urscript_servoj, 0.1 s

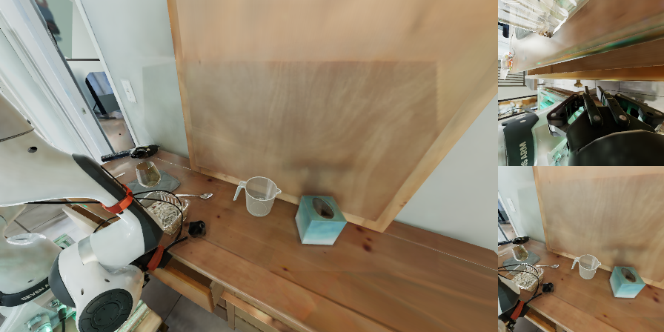R joints -42 6 -28 -167 40 130 74, 136 -119 -78, 26 64 -73, 9 -77 -64, 25. Camera 77 -567 536, 75 34 -57, 45 -89 5
servoj([-0.7246, 0.1077, -0.4899, -2.9165, 0.6918, 2.2659, 1.2948])
rq_move(183)

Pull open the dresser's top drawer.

servoj([-0.7769, 0.0423, -0.5587, -2.8622, 0.6173, 2.1866, 1.3215])
rq_move(216)
